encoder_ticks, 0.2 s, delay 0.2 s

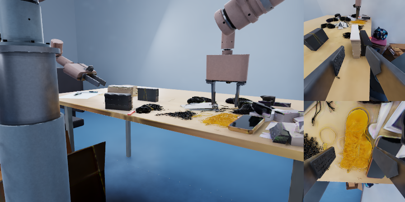R joints -43 69 70 -65 30 103 5, 549 -387 69, 6 1 -100, 6 -100 0, 80. L joints -106 -105 62 -102 -48 112 79, 427 215 117, 23 -88 -42, -97 -26 0, 45. Camera -251 -643 216, 78 60 -18, 61 -79 0
1557,2830,2840,1305,2392,3218,2105,80,841,855,2751,888,1498,3328,2946,45

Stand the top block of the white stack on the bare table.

1557,2830,2840,1305,2392,3218,2105,81,864,857,2788,889,1491,3287,2938,46
